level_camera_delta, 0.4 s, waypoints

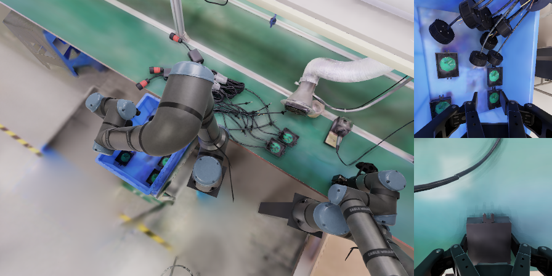R 665 1058 72, 0 100 -1, 84 -1 -54, 73. L -346 1015 314, 32 93 -20, 79 -37 -48, 44. Camera 1239, 0 96 30, 100 0 0

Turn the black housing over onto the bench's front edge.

R500501500500500500514 L500500500500500500480
